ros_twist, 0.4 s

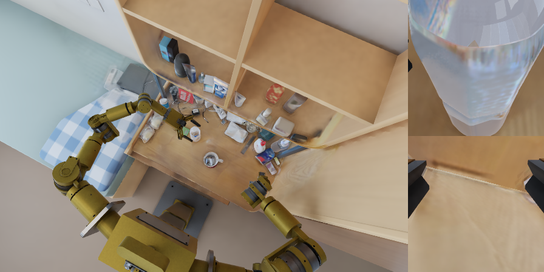R 384 -330 232, 5 -18 -98, 96 27 0, 67. L 508 107 112, 0 -79 -62, -100 0 0, 90. Camera 255 -60 1500, 19 9 -98, 45 -89 1

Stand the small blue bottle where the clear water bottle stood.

right_twist: {linear: {x: 0.000, y: 0.000, z: 0.000}, angular: {x: 0.00, y: 0.00, z: 0.00}}
right_gripper: {position: 0.069}
left_twist: {linear: {x: 0.023, y: 0.134, z: 0.110}, angular: {x: 0.02, y: 0.03, z: 0.19}}
left_gripper: {position: 0.091}
